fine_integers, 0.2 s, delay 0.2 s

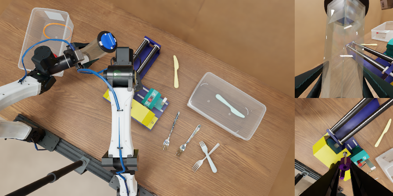R 378 -37 202, 6 3 -100, 73 -68 2, 23. L 437 172 190, 81 -55 -20, -58 -76 -29, 65. Camera 271 -180 959, 14 8 -99, 49 -87 0
37846,-3677,20246,-28712,-12479,-1044,2296,43731,17212,19019,20741,-9944,18625,6452

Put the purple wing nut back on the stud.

38065,-3894,19733,-28711,-12479,-1056,1862,43745,17213,19044,20736,-9946,18633,2418
